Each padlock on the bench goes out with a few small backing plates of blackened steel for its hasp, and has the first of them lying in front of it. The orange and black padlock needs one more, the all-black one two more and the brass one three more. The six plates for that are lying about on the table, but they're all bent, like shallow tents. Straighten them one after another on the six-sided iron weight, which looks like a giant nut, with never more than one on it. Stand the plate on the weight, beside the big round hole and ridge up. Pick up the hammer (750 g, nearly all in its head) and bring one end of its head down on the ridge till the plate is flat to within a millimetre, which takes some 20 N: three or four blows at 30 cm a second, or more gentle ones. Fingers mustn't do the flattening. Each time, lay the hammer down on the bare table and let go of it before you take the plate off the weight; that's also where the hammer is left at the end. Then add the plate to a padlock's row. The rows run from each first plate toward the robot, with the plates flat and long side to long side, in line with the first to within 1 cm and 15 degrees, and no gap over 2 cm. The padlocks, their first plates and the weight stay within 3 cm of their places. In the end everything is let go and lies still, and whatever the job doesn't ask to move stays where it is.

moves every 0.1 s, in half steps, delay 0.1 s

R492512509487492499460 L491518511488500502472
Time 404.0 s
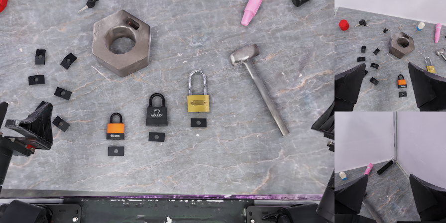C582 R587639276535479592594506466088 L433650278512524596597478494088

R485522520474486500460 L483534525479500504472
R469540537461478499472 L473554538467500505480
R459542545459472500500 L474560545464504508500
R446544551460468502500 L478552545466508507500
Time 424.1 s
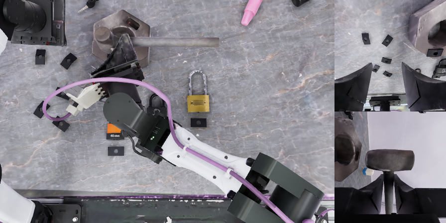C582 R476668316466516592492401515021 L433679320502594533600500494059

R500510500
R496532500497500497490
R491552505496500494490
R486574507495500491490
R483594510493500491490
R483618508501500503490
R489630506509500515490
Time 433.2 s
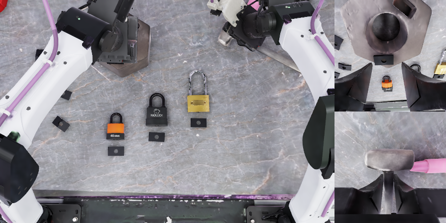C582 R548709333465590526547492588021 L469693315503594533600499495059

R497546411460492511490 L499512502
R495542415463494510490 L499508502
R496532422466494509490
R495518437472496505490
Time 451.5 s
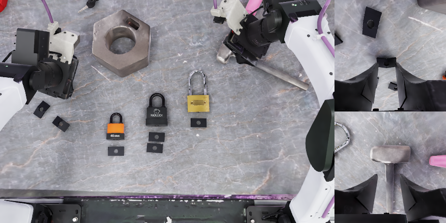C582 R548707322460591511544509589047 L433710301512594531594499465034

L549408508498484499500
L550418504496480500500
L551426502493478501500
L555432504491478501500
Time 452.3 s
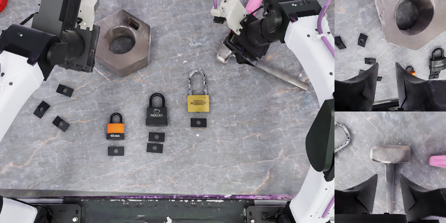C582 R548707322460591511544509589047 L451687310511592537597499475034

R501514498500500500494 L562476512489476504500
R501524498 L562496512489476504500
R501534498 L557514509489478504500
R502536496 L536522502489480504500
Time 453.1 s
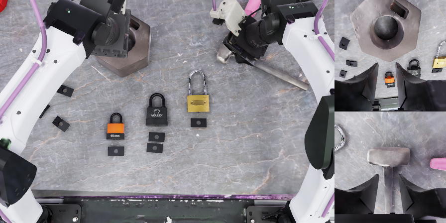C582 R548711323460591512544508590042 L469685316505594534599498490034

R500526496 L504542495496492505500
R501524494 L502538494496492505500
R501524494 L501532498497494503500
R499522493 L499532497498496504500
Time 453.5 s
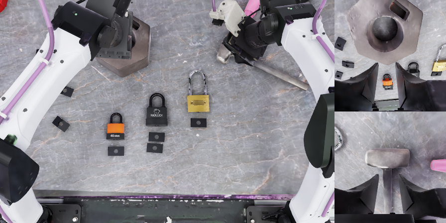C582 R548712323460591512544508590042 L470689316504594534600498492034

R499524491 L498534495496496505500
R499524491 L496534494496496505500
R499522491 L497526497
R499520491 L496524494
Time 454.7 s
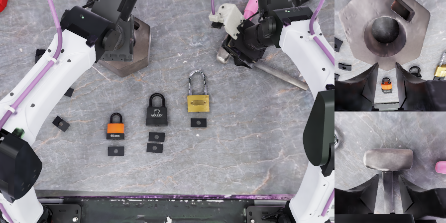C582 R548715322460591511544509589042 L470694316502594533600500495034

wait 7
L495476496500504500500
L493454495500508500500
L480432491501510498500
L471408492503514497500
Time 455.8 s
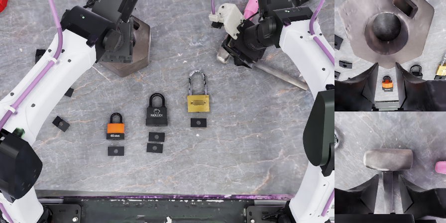C582 R548715322460591511544509589042 L469694315501595531600501494034

L452408484506516496526
L436406477507516494526
L425420472509516495519
L418442463504518495500
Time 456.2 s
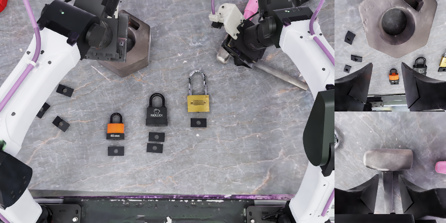C582 R548715322460591511544509589042 L462684313501595532600502491059

L418468458502520496500
L422480460502522496500
L424488463504522495500
L429490472507522494500
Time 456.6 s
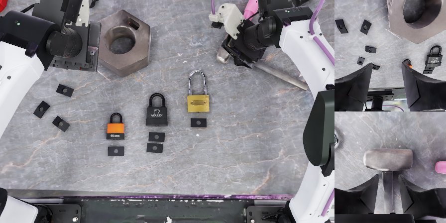C582 R548715322460591511544509589042 L448682306502596529599502487059

L434502480509522493500
L437512484512522492500
L452532490512524492500
L465544496512524492500
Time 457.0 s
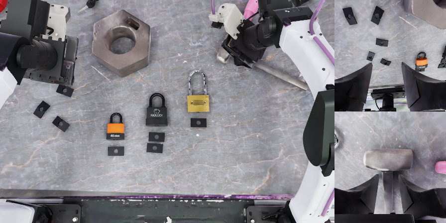C582 R548715322460591511544509589042 L435685299503596527598501482059

L484554511514524493500
L497562518517522492500
L506566527517522492500
L509562530517520492500
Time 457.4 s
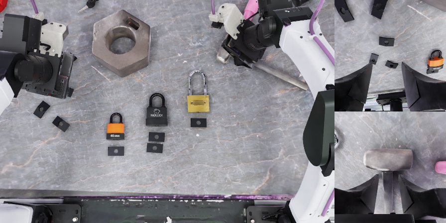C582 R548715322460591511544509589042 L431697296506597525597501475059

L510544533517516492500
L509542530514514493500
L508536527512512492500
L507536525511512494500
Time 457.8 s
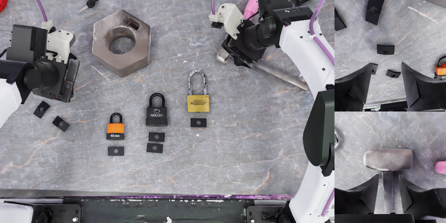C582 R548715322460591511544509589042 L431705297508596527595501470059

L507534520509510493500
L505526518509510495500
L505514518508508492500
L505512518507508494500
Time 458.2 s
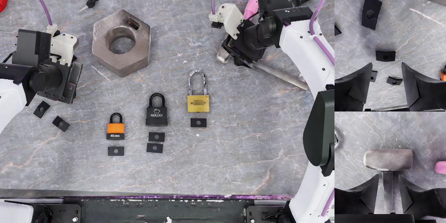C582 R548715322460591511544509589042 L432710298509596528595501468059

L506514516507508494500
L506518511505506493500
L507522509505506493500
L506516511505506493500
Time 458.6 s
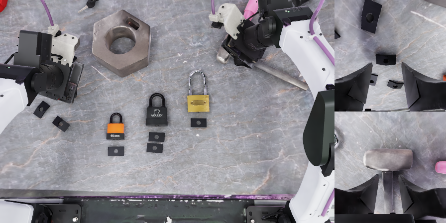C582 R548715322460591511544509589042 L432712298509595529595501468059

L506510511505506493500
L505504513505506493500
L506502511505506493500
L505502509505506493500
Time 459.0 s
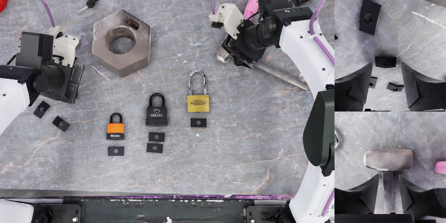C582 R548715322460591511544509589042 L432714299509595529595501468059

L505500509505506493500
L504500506504506495500
L504500506
L503500503
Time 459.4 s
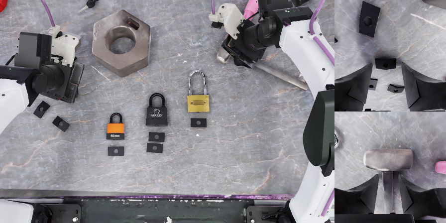C582 R548715322460591511544509589042 L432714299512595530594499466059

hold
hold
hold
hold
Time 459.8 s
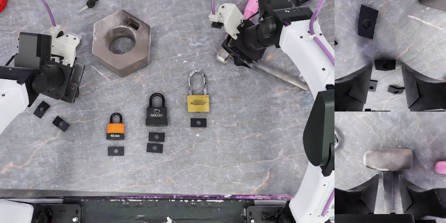C582 R548715322460591511544509589042 L432714300513594531593499464059

L498502499500498500495
L500508500500498500495
L500508500500498500475
L500506500500498500478
L500502500499498502484
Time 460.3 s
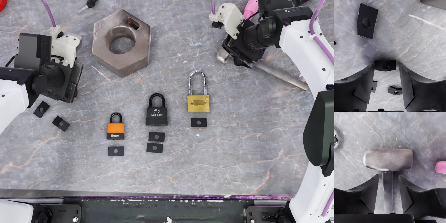C582 R548715322460591511544509589042 L432715300513594531593499464046

L500502500499498502491
L500504500499498502491
L500504500499498502491
L502480501
L506456502
L517432507499494502490
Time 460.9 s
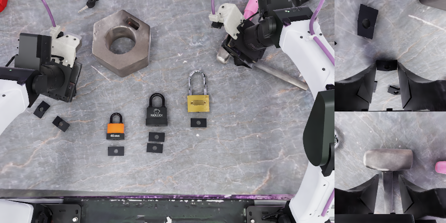C582 R548715322460591511544509589042 L432715300513594531593499464042

L528406516500490500490
L541392526504486500490
L551390524504484500490
L555398519502480501490
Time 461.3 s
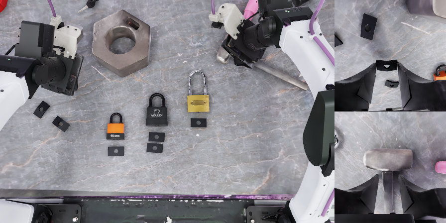C582 R548715322460591511544509589042 L436706303512595530594498467043

L556406516499480502490
L558414516499478502490
L560424517497478503490
L561440515494476504490
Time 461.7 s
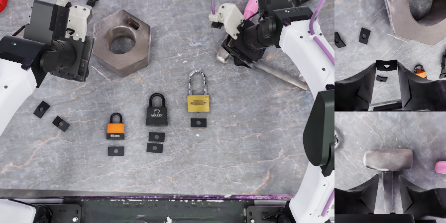C582 R548715322460591511544509589042 L445694307512593534596498471043

L563444516494476504490
L565450517495476502490
L568452518497476503490
L567474520497476503490
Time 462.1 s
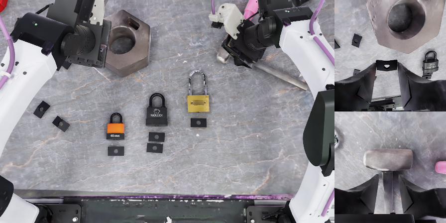C582 R548715322460591511544509589042 L458686312509594533598498480043

L562494518498478506490
L542504509498480506490
L523514503498482504490
L510512502501484503490
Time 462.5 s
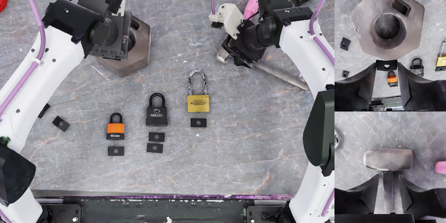C582 R548715322460591511544509589042 L467687316506594532599498486043

L508512506504486502490
L508516508504488502490
L508522506503490503490
L507518503503492503490
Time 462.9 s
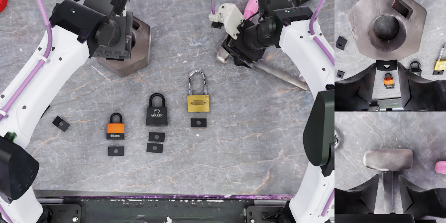C582 R548715322460591511544509589042 L468690316504595531600498492042

L508514501504494502490
L506510502506496502490
L504512502506496502490
L506510502506498502490
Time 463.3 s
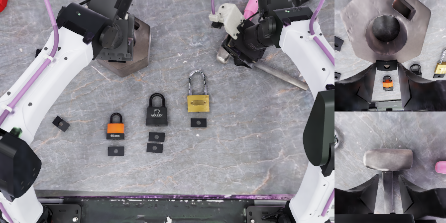C582 R548715322460591511544509589042 L469694316503595531600499493042

L506504502
L505498504
L505494504
L503494503
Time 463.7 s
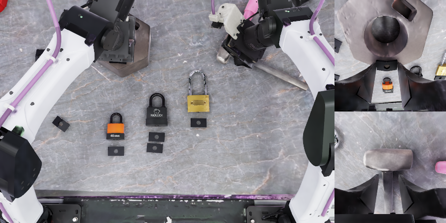C582 R548715322460591511544509589042 L469695316503595532600499493042

L502494501
L502494501
L502494501
L502494501
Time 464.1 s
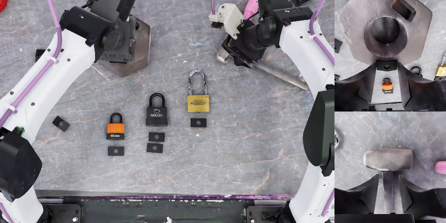C582 R548715322460591511544509589042 L469695316503595532600499493043

L500494500
L499496502
L499496502
L500496500
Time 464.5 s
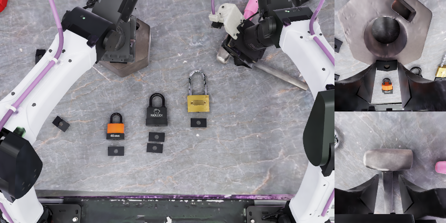C582 R548715322460591511544509589042 L470695316502594533600500494043

L500496500
L500496500
L500496500
L500496500
R498500499498500499460 L500496500500500500518
R498500499498500499460 L500496500500500500518
R499500497498500499472 L500496500500500500516
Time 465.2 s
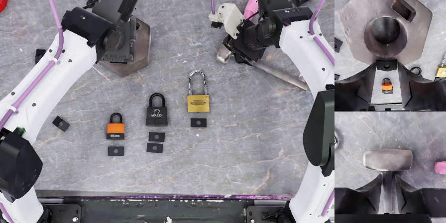C582 R548715323460591512544508589028 L470695316502594533600500494044

R502500501500500500479 L500496500
R502500501500500500479 L500496500
R500500500500500500479
hold
R500472500 L500472500
R500444500 L500450500
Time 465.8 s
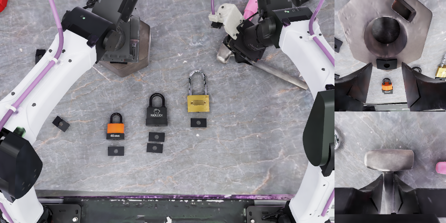C582 R548715322460591511544509589022 L469695316502594533600500494059

R500418500511496496490 L499426502
R498390504523494492490 L496416498
R494366513538492492490 L467436495
R494340515549490493490 L439460491495500502500
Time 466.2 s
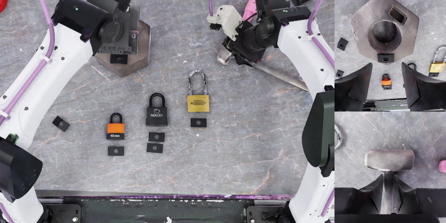C582 R548714320463593509544509589021 L470685318503593536600499494059

R492346525546490498490 L445484487492500503500
R492360540547492503490 L456490492495502502500
R491360546551492502490 L454496491496504500500
R492352544555490498490 L440498492496508500500
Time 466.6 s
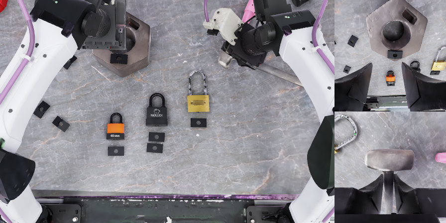C582 R547706317467594513541501591021 L464681318501594535600500497059

R491358542553490499490 L447498492496506500500
R487364545550492504490 L461494499498506499500
R487354546555492504490 L461494500499508497500
R487344545561490500490 L445498500498508499500
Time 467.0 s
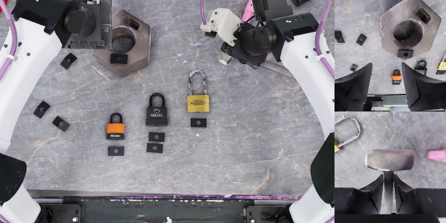C582 R547700317470593519538493592021 L456680318500594534600501498059

R487354545558490501490 L451498498498508499500
R487362546555492504490 L463496499501506498500
R482350551559492504490 L462498501501508498500
R489366552555494504490 L474500500499508497500
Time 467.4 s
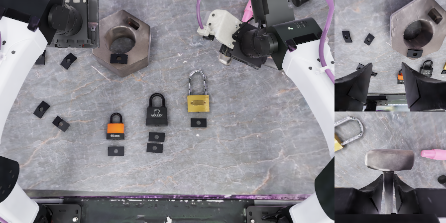C582 R546693317471593525534485593021 L450680318500594533600501498059

R481348549563492501490 L453500504499508497500
R483354549559492504490 L461498505502506496500
R487362551556494507490 L473498502502506496500
R470356550563494505490 L464498502502508496500
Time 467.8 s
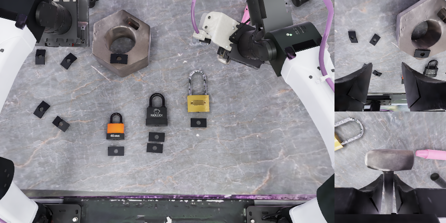C582 R544689316473592530530479593021 L444680319499595532600501498059

R473366552559496506490 L478498501502508496500
R455352548566492502490 L453500504502508496500
R461354551562494507490 L463500504502506496500
R474358554560496508490 L478500501502508496500
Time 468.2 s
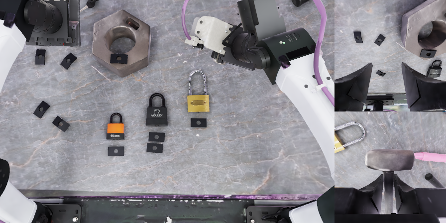C582 R540687316475591534526472593021 L439680319500595533600501498059

R489366556555500513490 L493500501502508496500
R472364555563500510490 L484500502502508496500
R473366554561500509490 L485500500502508496500
R476364555561500511490 L487500501502506496500
